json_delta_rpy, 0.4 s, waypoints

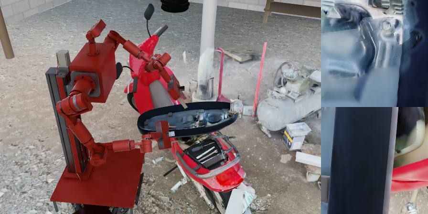R 474 -44 697, 48 72 -49, 21 -64 -74, 81. L 522 69 867, 54 8 -84, 10 -99 -4, 85. Camera 548 -1556 1937, -9 82 -56, 99 11 0

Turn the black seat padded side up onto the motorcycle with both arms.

{"right": {"position": {"x": -1.8, "y": 11.1, "z": -7.1}, "rotation": {"roll": 1.7, "pitch": 0.7, "yaw": -0.1}, "grip": 0.87}, "left": {"position": {"x": 0.1, "y": -13.7, "z": 3.1}, "rotation": {"roll": 0.4, "pitch": -1.9, "yaw": -0.1}}}
